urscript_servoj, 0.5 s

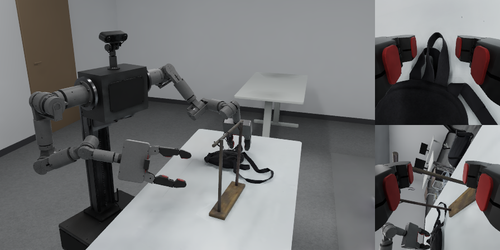R joints 89 -90 62 116 10 -35 -120, 638 -120 265, 81 56 -17, 6 -37 -93, 106. L joints -123 -71 121 -77 -2 119 -122, 476 713 40, -17 54 -82, 97 26 -3, 88. Torso joints 580. Base. Camera 1423 -1164 953, -56 75 -34, 80 60 0
servoj([1.5481, -1.5726, 1.0735, 2.0247, 0.1742, -0.6098, -2.0915]) # right
rq_move(0) # right
servoj([-2.1412, -1.2410, 2.1202, -1.3365, -0.0398, 2.0722, -2.1347]) # left
rq_move(42) # left
set_torso([0.580])
set_base([0.000, 0.000, 0.0000])

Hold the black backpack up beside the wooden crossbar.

servoj([-2.1451, -1.2378, 2.1201, -1.3442, -0.0415, 2.0810, -2.1337]) # left
